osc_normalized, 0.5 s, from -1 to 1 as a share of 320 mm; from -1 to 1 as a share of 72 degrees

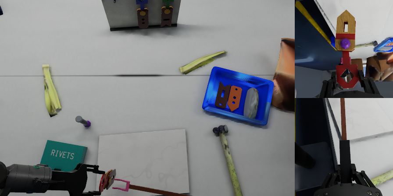R 324 -268 140, 14 78 -61, 99 -17 0, 22. L 396 158 250, -9 -72 -69, 99 -13 0, 47. Camera 451 8 864, 30 3 -95, 2 -100 -2

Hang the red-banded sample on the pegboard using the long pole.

[0.000, 0.000, 0.000, 0.000, 0.000, 0.000, 1.00, -0.005, -0.007, -0.005, 0.001, 0.003, 0.003, 0.94]
